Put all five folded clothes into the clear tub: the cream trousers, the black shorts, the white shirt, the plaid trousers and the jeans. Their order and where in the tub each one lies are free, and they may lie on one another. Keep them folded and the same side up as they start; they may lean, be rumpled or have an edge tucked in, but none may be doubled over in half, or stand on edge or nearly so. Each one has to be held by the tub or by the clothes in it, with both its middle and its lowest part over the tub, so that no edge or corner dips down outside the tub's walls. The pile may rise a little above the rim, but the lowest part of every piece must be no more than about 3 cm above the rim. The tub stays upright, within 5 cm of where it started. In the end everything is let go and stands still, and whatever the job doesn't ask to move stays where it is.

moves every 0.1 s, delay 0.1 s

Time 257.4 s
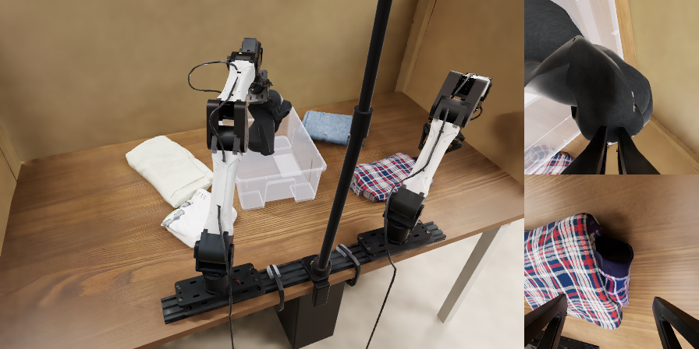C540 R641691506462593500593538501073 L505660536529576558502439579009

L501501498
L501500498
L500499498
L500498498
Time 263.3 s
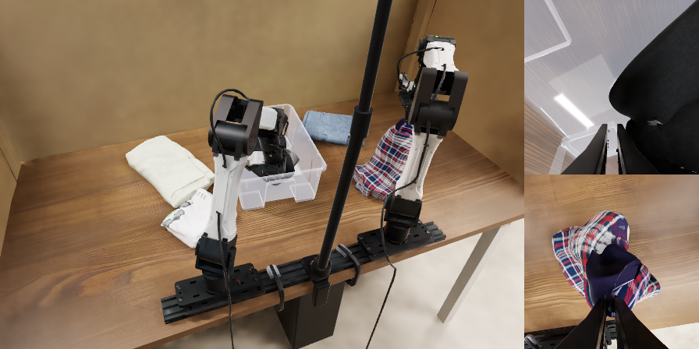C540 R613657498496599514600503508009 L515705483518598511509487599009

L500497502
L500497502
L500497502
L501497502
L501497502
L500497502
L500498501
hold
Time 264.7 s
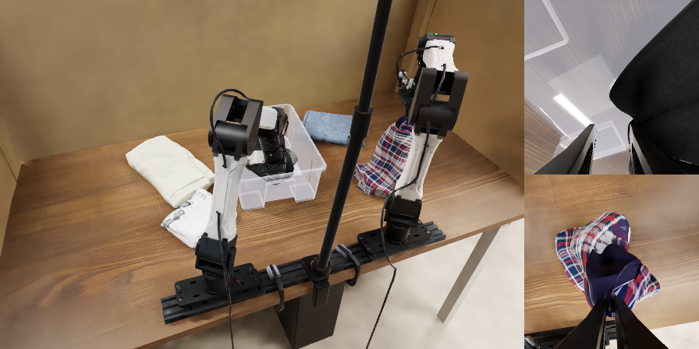C540 R613655499499599516600500509009 L515704483518598512509487599030

R502421499518493477492 L499482501
R503413497520492473492 L500468501
R497413495522489470492 L501445503
R492415494522487468492 L501429504
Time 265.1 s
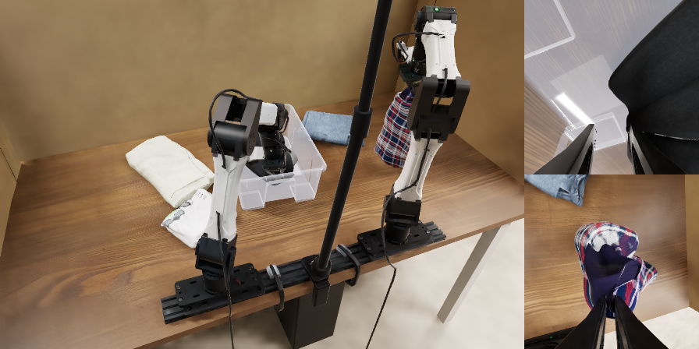C540 R611628501517591539596475515009 L514698483517598510509489599030

R481431490517484469492 L502419505503500498500
R474446489513482470492 L502417505503500498500
R463471487506479473492 L498430501503502499500
R456487487502476475492 L493445498503503499500
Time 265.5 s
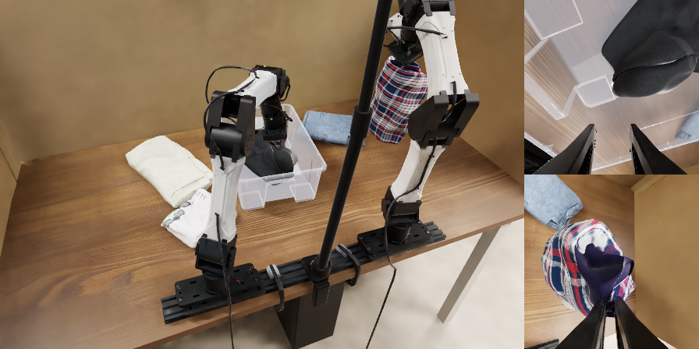C540 R597604498527570566577443529009 L514666484519597513509486599030

R444496486500471479492 L478471486501508501508
R436502485499468482492 L466485478501513501508
R429505486498465485492 L447497465501517501513
R426507486497464488492 L435507454500521502510
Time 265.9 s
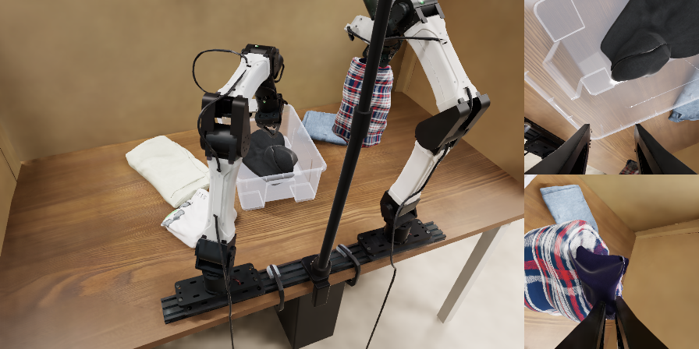C540 R572601492508565576550432553009 L505656477519597514518483597043

R420508486496463489492 L432512449501523502514
R411508487496462490492 L434514451503524501510
R409509487496462491492 L435517451504523500514
R411509487497464492492 L436520452504521499510
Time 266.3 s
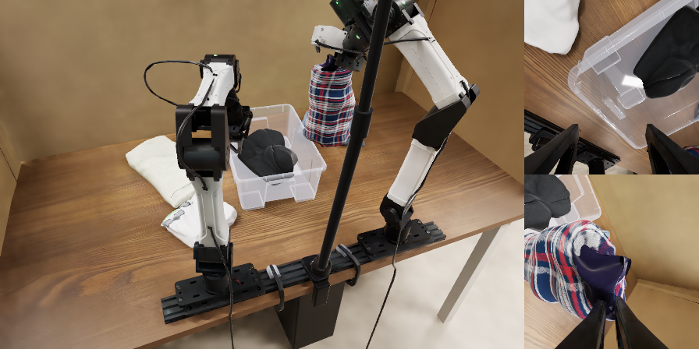C540 R544601485481567572518430569009 L481657460520597514533480592062

R421507488499468493492 L440530454505519499510
R428506489500472494492 L443539455506519499506
R440514492498477493492 L450552458507518500500
R448522494496481493492 L455560461508518500500
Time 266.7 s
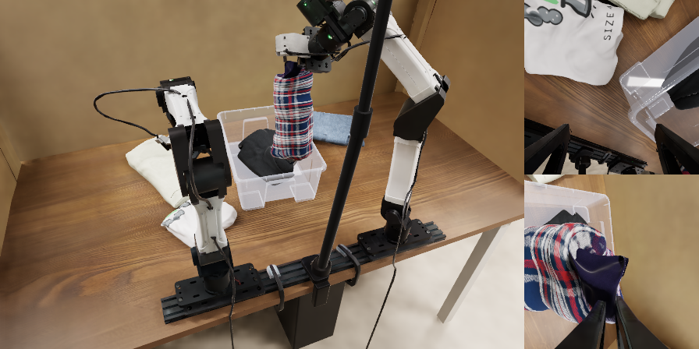C540 R522602481464568564496430572009 L461665447520596519541474588072

R459541498488487490492 L462564463508516500500
R466555500482491489492 L466564464508514500500
R476574503475496488492 L477552471506512500500
R484586504469500487492 L486541477505510499500
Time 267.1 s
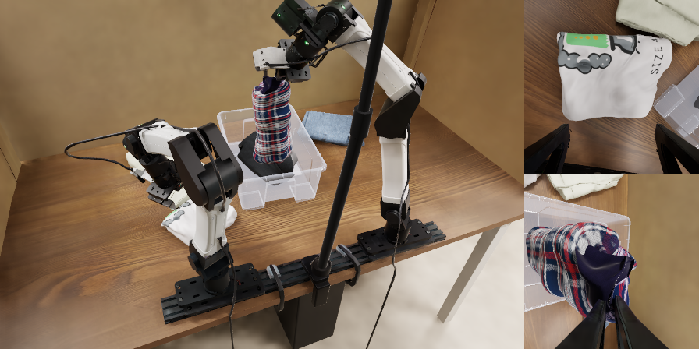C540 R509615480463580548478442579009 L443686435518595527549467581072

R491589506467504487492 L497527487503508498500
R492589505466507488492 L504519491500506496500
R495573501471506491492 L508514494499504495500
R498556498477505493492 L507513495499501494500
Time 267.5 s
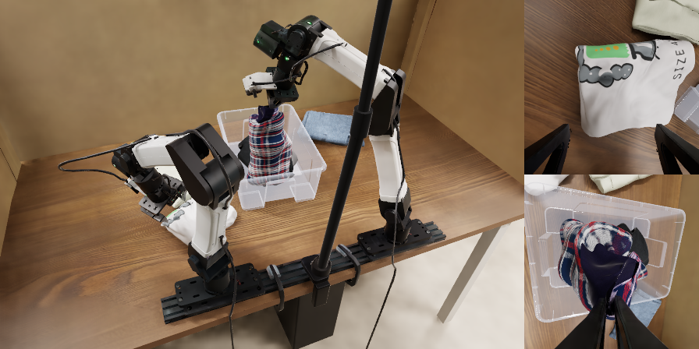C540 R507639483476594525478470593009 L441689433517594530556466576072

R500534496485504496492 L507513495498500494500
R501523496489502497492 L506513495498500494500
R501521497492502496492 L505510496498500495500
R502521499493501496492 L503505498
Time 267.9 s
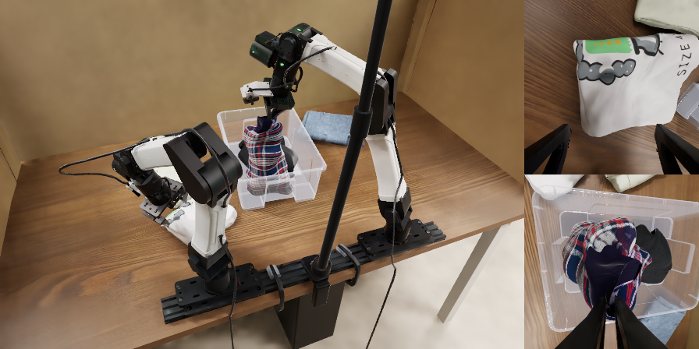C540 R506642482476595519480476595009 L442691432521594529555465576072

R503521500493501495492 L501502499
R503521500493501495492
R503517500495501496492
R502511500497501497492
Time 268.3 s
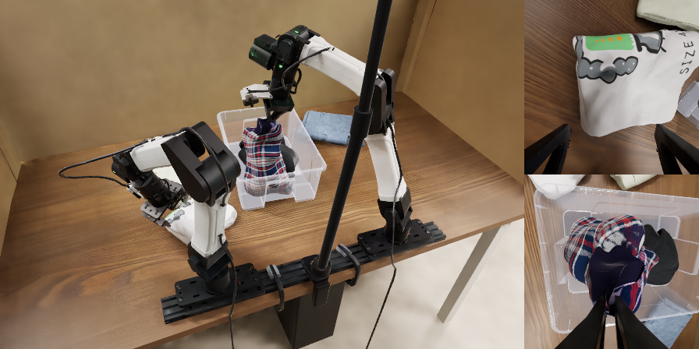C540 R506646482479597514480481596009 L442692432522593528554464576072

R501505500
hold
hold
hold
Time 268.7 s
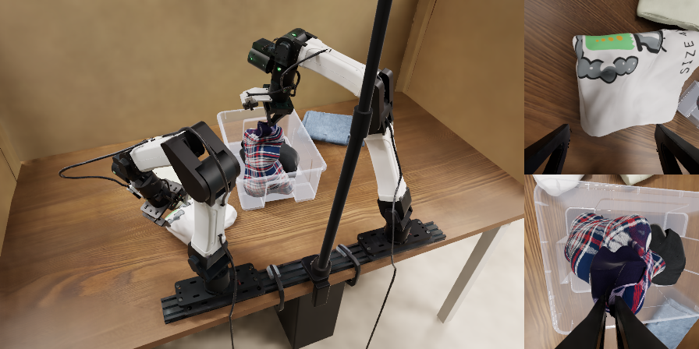C540 R507647482480597513480483596009 L442692432522593528554464576072

hold
hold
hold
R497503512501503500492 L501513500499501501493
R493505524503506501492 L502526499498502502493
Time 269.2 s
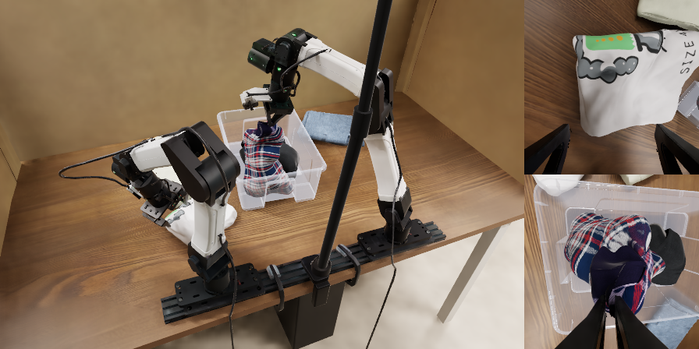C540 R507648482480597513481483597009 L442693432522593529554464576069

R489507541505509502492 L503538498496503502488
R485504551508511503492 L504542497495503502491
R483505556511511504492 L504535497495503502495
R483507556512509504492 L504527497495502501500
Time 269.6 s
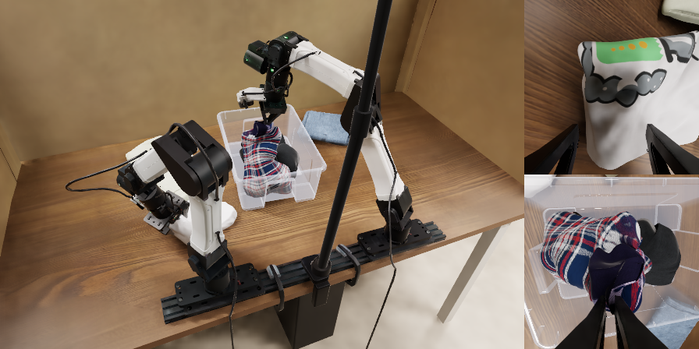C540 R503654496482597517491481598009 L442706432521594527556466576056

R485511553513506503492 L502521498497502502500
R485513553513504503492 L501520499498501502500
R488518550513503502492 L502514498497501501500
R488522548512501501492 L503508496496501500500
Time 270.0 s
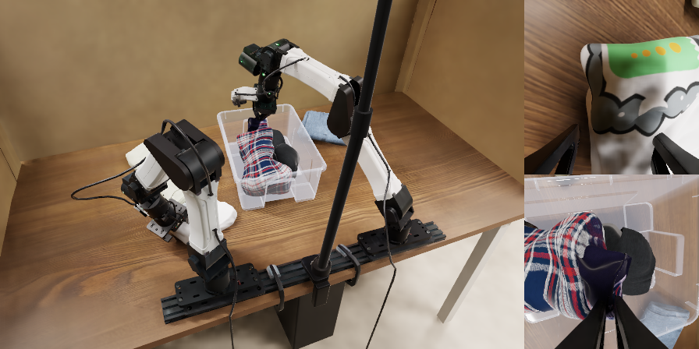C540 R497662512480594527498472596009 L442712432521594528557465575056

R491528543510500499492 L505507498502501496490
R493535540508500497492 L506508500507501492490
R493536536506500498492 L508508501511502489485
R494534532506499498492 L509509501513502488489
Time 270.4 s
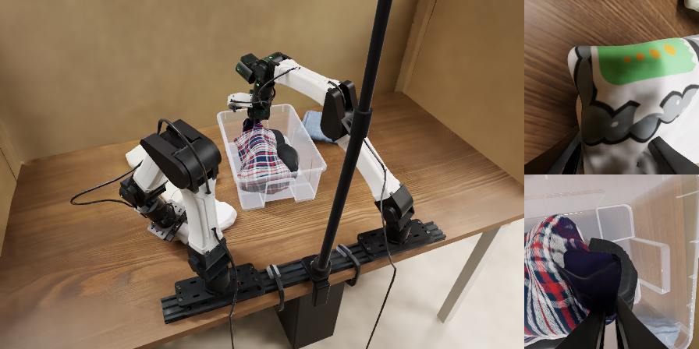C540 R493676524480593532500467594009 L443712434526590536553456572043

R494530529506499499492 L512510503514503487482
R495529527505499499492 L514510502515504486484
R500500500500500500492 L500500500500500500500
R500500500 L500500500500500500500
